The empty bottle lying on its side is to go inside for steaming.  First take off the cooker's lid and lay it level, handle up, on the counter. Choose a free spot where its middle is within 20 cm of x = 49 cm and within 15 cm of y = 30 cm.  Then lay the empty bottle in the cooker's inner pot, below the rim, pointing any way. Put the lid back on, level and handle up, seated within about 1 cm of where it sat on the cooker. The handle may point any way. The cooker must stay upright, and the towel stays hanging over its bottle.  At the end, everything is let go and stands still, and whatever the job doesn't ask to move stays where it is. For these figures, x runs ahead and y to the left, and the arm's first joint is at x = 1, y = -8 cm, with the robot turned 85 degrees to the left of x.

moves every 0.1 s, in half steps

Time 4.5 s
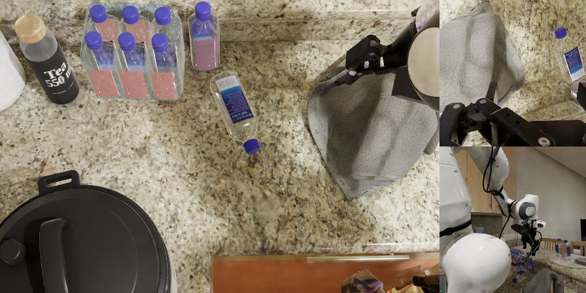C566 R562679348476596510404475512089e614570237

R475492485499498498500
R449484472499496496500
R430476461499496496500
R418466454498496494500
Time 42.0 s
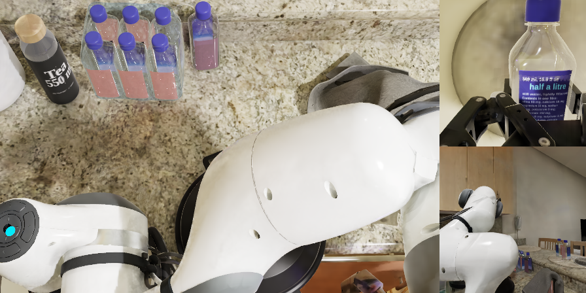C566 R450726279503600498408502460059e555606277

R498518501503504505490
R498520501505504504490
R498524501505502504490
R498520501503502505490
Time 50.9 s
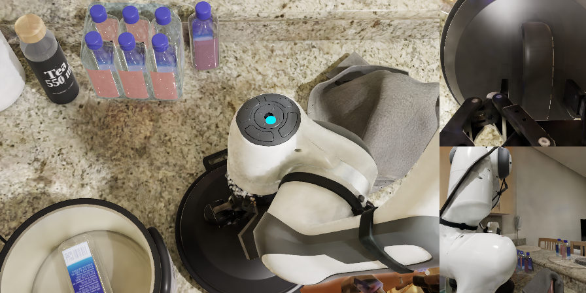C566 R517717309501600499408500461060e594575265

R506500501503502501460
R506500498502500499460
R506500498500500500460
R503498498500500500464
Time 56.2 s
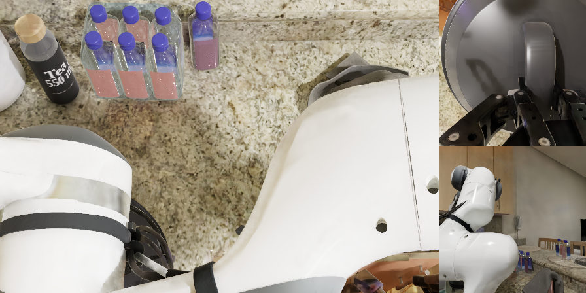C566 R451674278501600500408501460029e570588269

R482478512
R483478511
R485478510
R482480510
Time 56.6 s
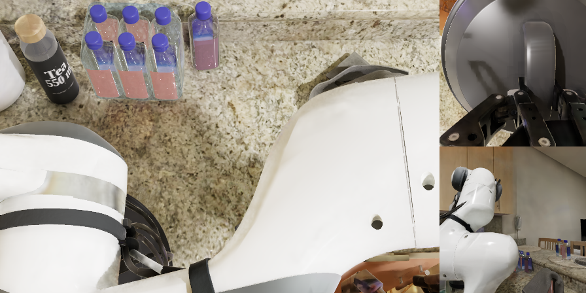C566 R451673279502600500408502461029e569589269

R481480508
R485484506
R491488504
R496494501
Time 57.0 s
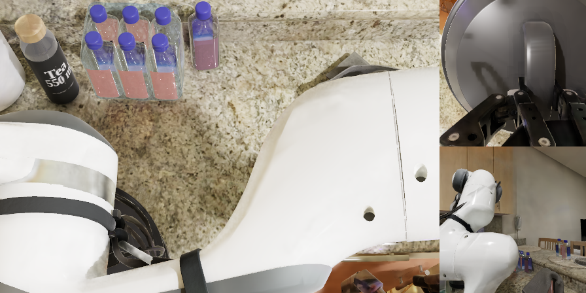C566 R449671280501600500408501462029e568590270

hold
R502500496
R503502498
R503500498
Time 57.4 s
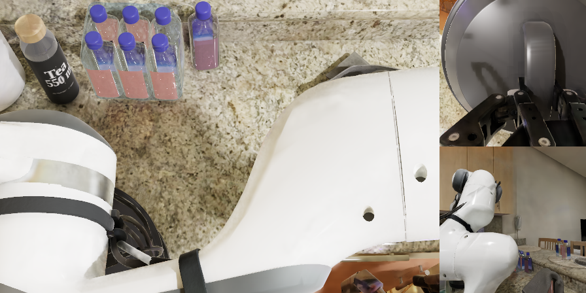C566 R449671280501600500408501462029e567590270

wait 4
R503502501
R504502502
R504510502
R506518501
R504524502
R502526503
R498522504
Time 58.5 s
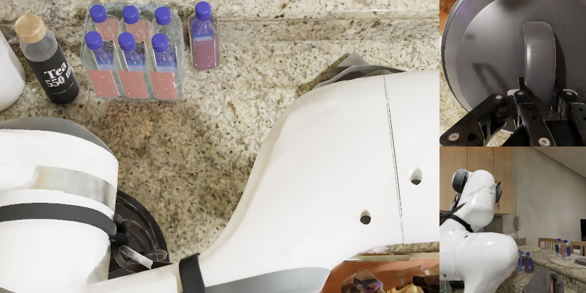C566 R450674279503600500408503461029e567590270

R493522505
R490522507500500507490
R490522507500500507490
R490518507500500507490
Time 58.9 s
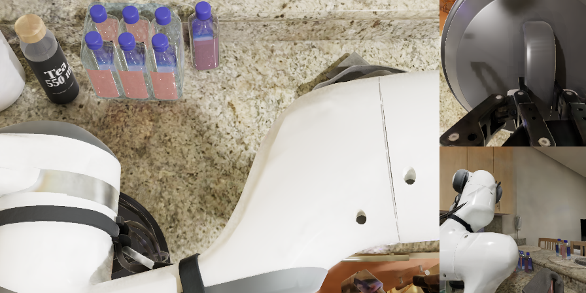C566 R450675279503600500408503461029e567590270

R493516505
R493516505
R493516505
R494514502
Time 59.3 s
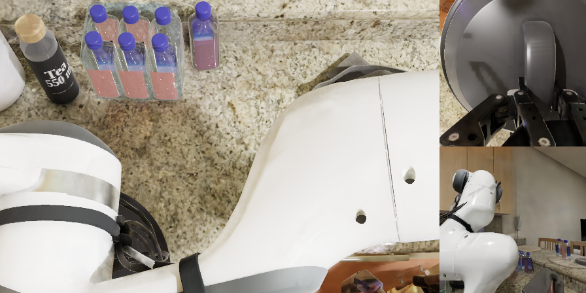C566 R450675280503600500408502462029e567590270

R494514502
R494514502
R497512502
R499506503
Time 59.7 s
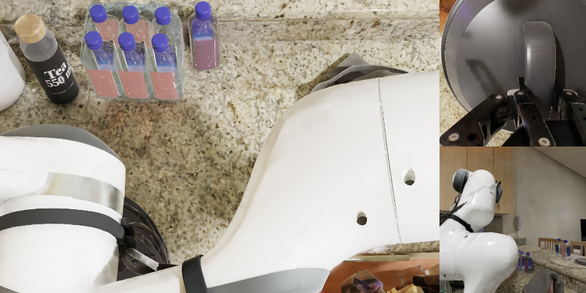C566 R449676280501600500408501461029e568590270

R499506503
R499506503
R499506503
R499506503
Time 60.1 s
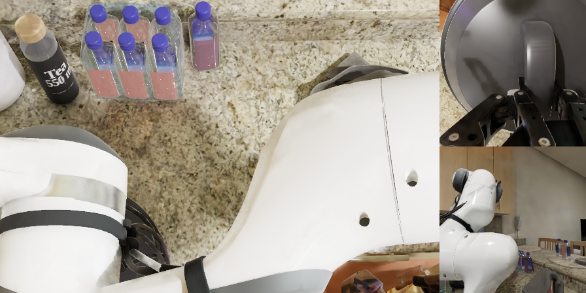C566 R449676280500600500408500461029e568590270

R499506503
R499506503
R499506503
R499506503
R499506503
R499506503499500498515
R499506503499500498515
R499506503499500498515
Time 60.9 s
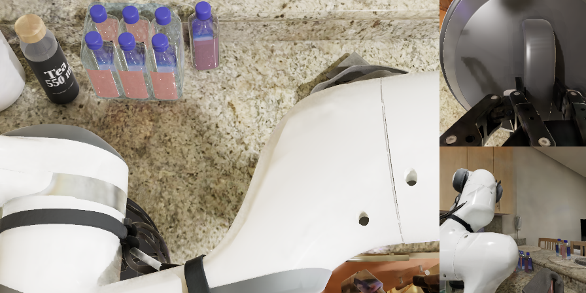C566 R449677281499600501408500462040e568590270

R502506499498500497508
R503502491
R502498489
R502496489
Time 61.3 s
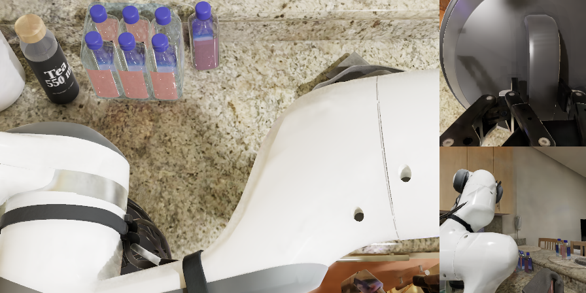C566 R449678281500600500407500462044e568590271

R502496489
R502496492
R503496493
R502496496
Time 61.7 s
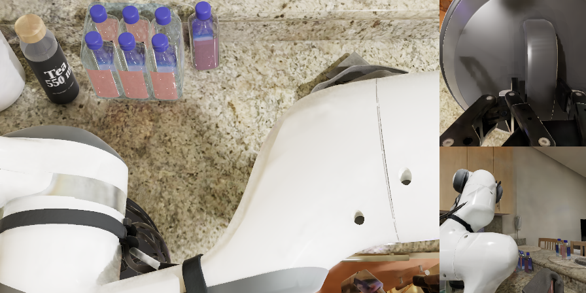C566 R449678280500600500408500462044e568590271

R502460499499500498525
R501426502500500500525
R515392526500498500540
R535372548500498500532
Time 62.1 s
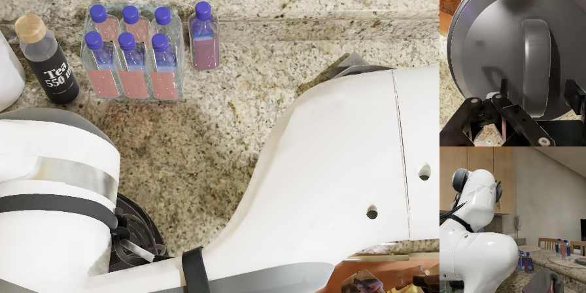C566 R450669281501600499408501461070e569589270

R543390556501500502523
R544418557501500502513
R533458538
R522486521
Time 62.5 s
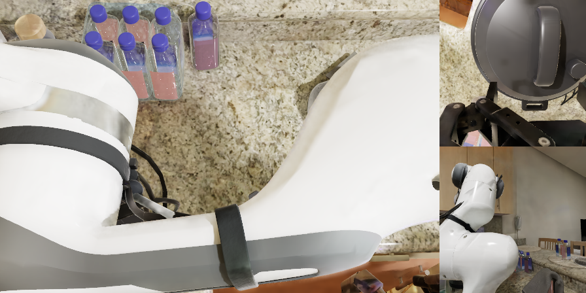C566 R454656287500600499408500461088e573586269

R514500510
R512504507
R512504507
R512504507
R510504508
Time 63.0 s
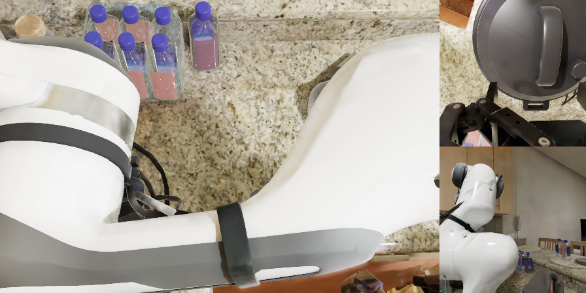C566 R455656288501600499408500461088e573586269

R509502506
R506498505
R505496504
R501496502
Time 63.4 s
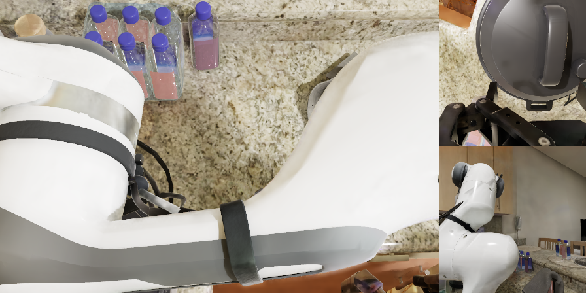C566 R456656288501600499408501461088e574585269

hold
hold
R496502501
R496502501
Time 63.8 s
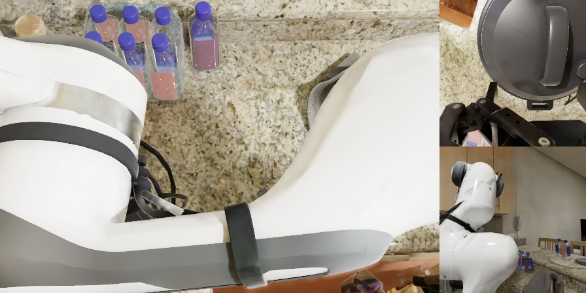C566 R456656288501600500408501461088e574585269

R496502501
R496502501
hold
hold
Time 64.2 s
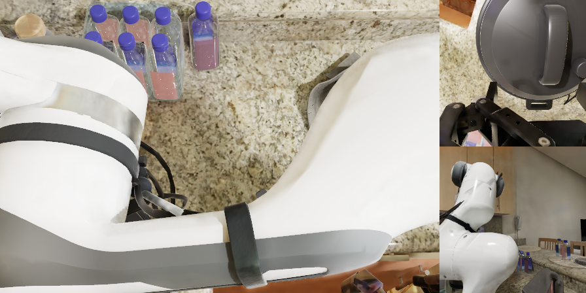C566 R456656289500600500408500461088e574585269

hold
hold
hold
hold
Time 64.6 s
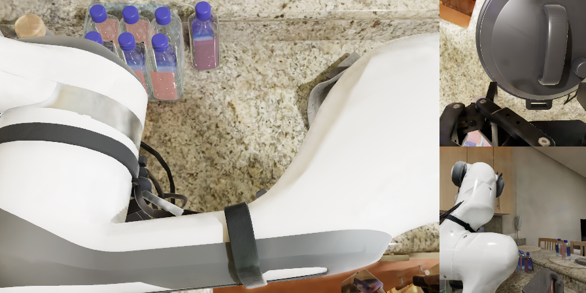C566 R456656289500600500408500461088e574585269

hold
hold
hold
hold
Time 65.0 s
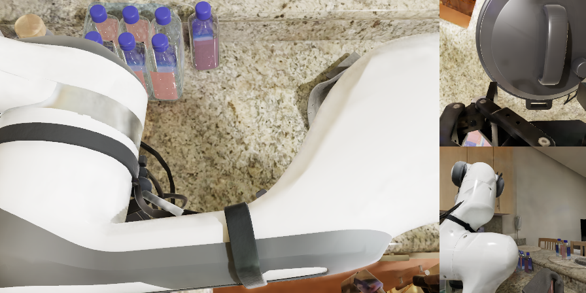C566 R456656289500600500408500461088e574585269

hold
hold
hold
hold
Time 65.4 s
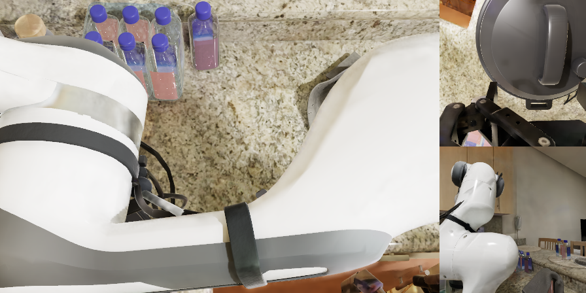C566 R456656289500600500408500461088e574585269

done
